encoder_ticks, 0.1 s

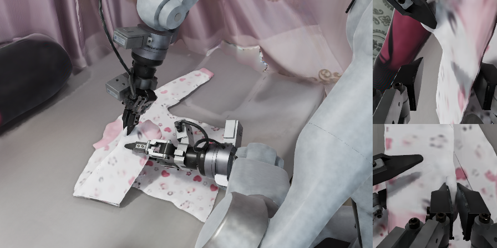R joints 33 90 -95 71 92 -36 -10, 513 174 110, 14 34 -93, 97 -24 6, 9. L joints 38 -45 56 -102 -21 33 -71, 481 198 82, 97 13 -19, -9 -52 -85, 45. Camera 22 733 719, 40 -67 -63, -86 -51 0
2425,3072,969,2861,3100,1641,1936,9,2475,1530,2686,888,1805,2427,1241,45

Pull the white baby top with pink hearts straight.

2425,3072,969,2861,3100,1641,1936,0,2475,1530,2686,888,1805,2427,1241,44
